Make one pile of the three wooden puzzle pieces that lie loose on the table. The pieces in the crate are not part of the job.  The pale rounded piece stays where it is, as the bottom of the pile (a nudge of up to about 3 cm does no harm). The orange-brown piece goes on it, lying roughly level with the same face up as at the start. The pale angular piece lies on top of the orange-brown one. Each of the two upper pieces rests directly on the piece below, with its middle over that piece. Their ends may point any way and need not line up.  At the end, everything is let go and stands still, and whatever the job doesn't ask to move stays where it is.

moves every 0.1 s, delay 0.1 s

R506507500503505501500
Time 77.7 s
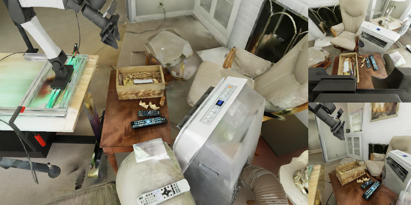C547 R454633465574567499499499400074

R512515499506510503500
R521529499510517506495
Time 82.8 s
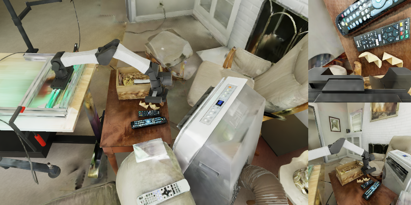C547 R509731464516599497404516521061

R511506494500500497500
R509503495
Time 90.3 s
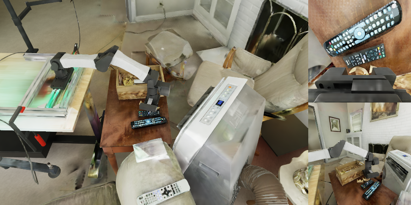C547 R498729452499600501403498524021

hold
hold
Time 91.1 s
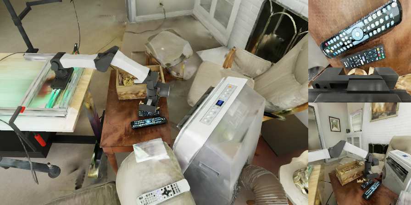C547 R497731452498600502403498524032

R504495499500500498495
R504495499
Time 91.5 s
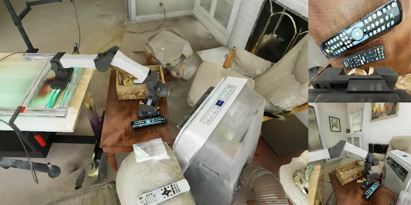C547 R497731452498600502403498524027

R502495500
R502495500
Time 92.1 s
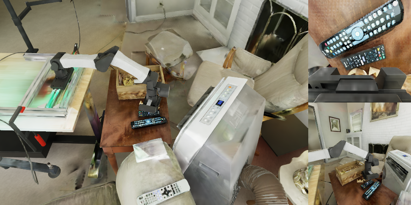C547 R497731452498600502403498524043

R503481499499500499511
R502476499499500499505
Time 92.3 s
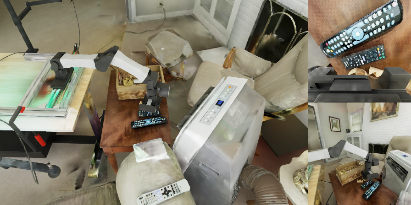C547 R497729452499600502403499524052

R501468499
R500464499500499500500
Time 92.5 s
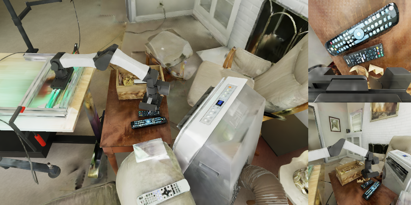C547 R498725452500600502403499524055

R495470501499489499500
R493478502499479498500
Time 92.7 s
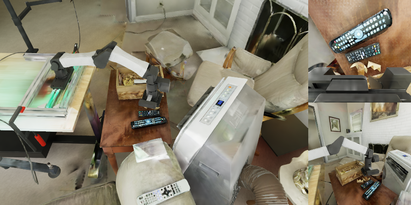C547 R497719452499600502403498522055

R488488503498471497500
R485496504498467498500
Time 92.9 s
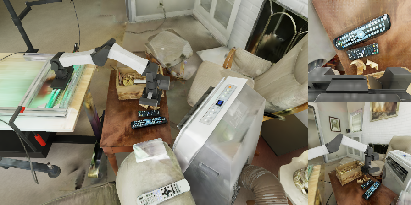C547 R496716452501600502401501510055

R481501505498465499500
R482501506498464499500
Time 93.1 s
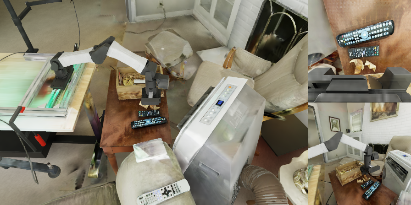C547 R493717452502600502400502494055

R482499507498463498494
R484497507498463498494
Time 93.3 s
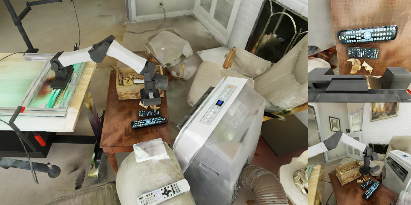C547 R490718452502600501403502477052

R484496507498463498494
R486497508498462497500
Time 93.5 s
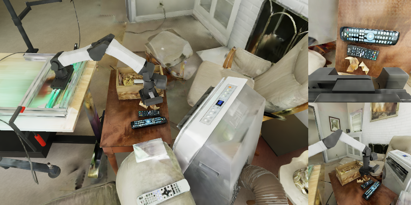C547 R487717452503600501408503461049

R485498511498462498494
R485498512499462498500
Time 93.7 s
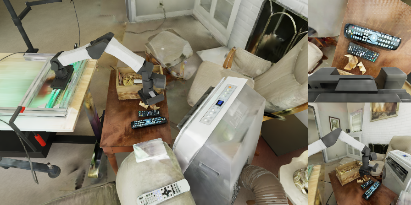C547 R485717452504600501416504445044

R487499512499465498500
R489499510499469498500
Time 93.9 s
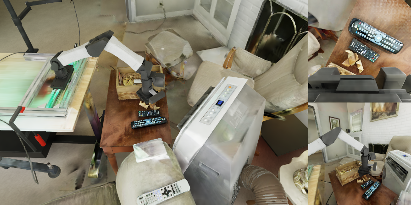C547 R482718453505600502427505432042

R492503508499477499500
R496507507499483499500
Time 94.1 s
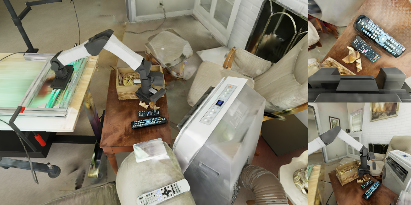C547 R481718454505600503434505425042

R499506506499489499500
R499504506500493500500
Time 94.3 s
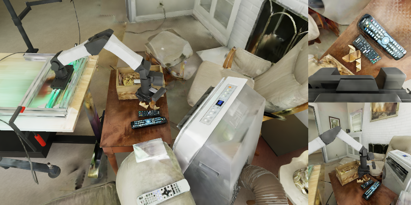C547 R481719454506600503441506419042

R499502507500496500500
R500502507
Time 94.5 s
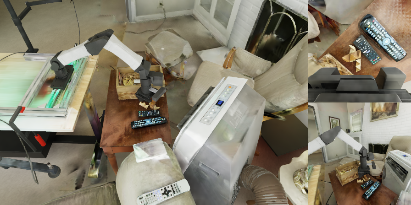C547 R480719454506600503442506419042

R500502507
R501501507
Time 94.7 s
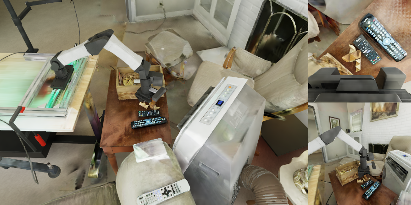C547 R480719454506600503443506418042

R501500506
R500500504
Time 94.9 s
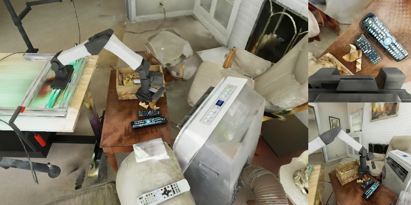C547 R480719455506600503444506418042

hold
hold
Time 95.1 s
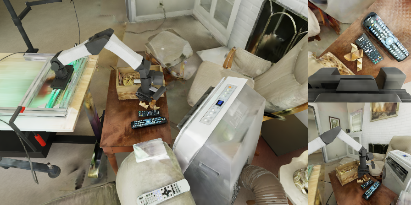C547 R480719455506600503444506417042

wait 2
R501509501498501498500
R501517502497502496500
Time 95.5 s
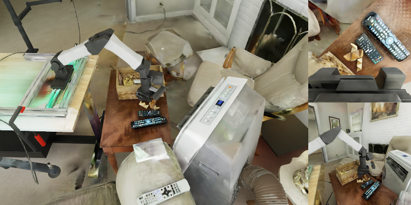C547 R481720455508600503444506417042

R499523502496503497500
R497524502496503499500
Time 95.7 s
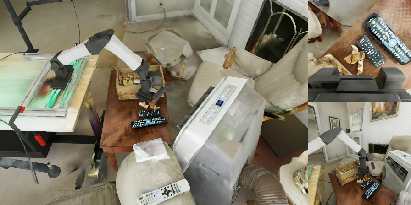C547 R481724456511599502445508417042

R500522500497503500500
R498523499498503501500
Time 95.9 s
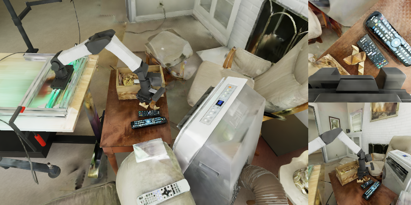C547 R483725457514599501445509417042

R495526498498503503500
R492530499499503505500
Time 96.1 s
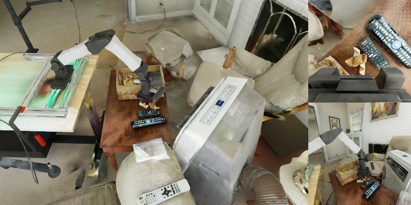C547 R484725456516599500444509417042

R489532499499502506500
R491531499499502505500
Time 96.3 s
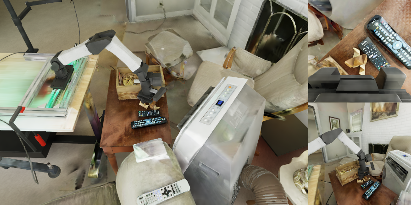C547 R483728457515599500444509418042

R495525498499502504500
R496521498499502503500
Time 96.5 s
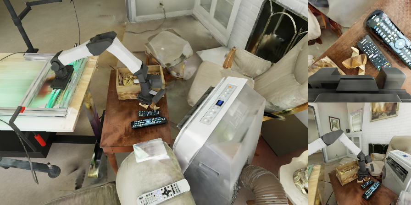C547 R483729457514599500444508418042

R496520498499502503500
R495519498499502503500
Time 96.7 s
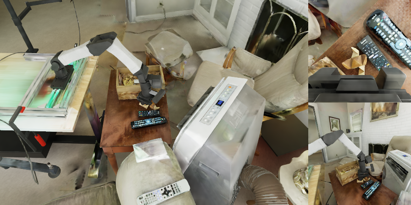C547 R483730457515599500444509418042

R494519498499502504500
R494520498499502504500
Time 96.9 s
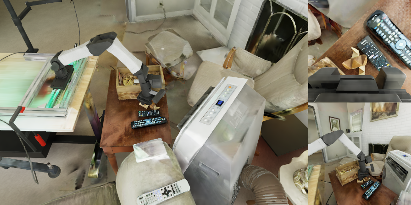C547 R483730457515599500444509418042

R494519499499502504500
R493517499499502504500
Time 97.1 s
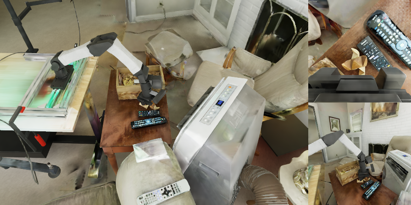C547 R483731456514599500444508418042

R495510499
R499503499
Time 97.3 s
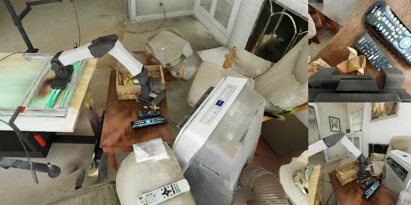C547 R481734456512599500443506418042

R502498499
R502498500
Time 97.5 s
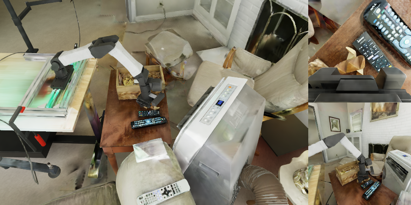C547 R481735456511599499442506419042

hold
hold
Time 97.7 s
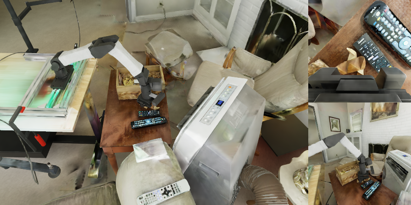C547 R482734456512599499442506419042

hold
R500500502500499500472
